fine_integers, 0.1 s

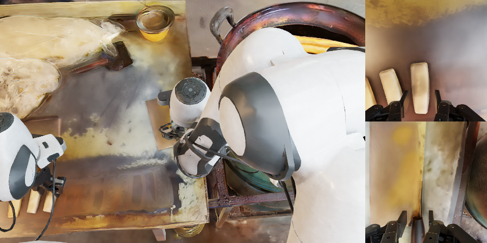R 446 -17 25, 16 6 -98, 31 -95 0, 38. L 240 356 30, -13 1 -99, -7 -100 0, 44. Camera -3 -42 970, 47 3 -88, 6 -100 0
44573,-1737,2516,-30619,-4787,-2678,3793,24040,35649,3046,-31316,1150,1985,4357

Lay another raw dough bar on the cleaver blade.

44517,-1767,3464,-30596,-4790,-2649,3759,24049,35663,3023,-31316,1149,1984,4304
